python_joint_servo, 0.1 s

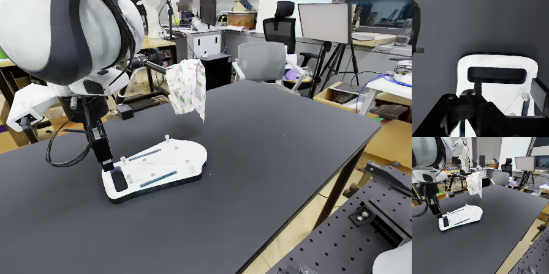R joints 13 29 17 -117 -14 144 130, 513 302 85, -1 0 -100, 100 -2 -1, 62. Camera 86 308 384, 69 -46 -55, -56 -83 -1
arm.servo_j([0.235, 0.506, 0.297, -2.042, -0.240, 2.522, 2.270])
arm.gripper.move(0.062)

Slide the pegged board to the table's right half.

arm.servo_j([0.242, 0.506, 0.287, -2.048, -0.250, 2.530, 2.286])
arm.gripper.move(0.063)
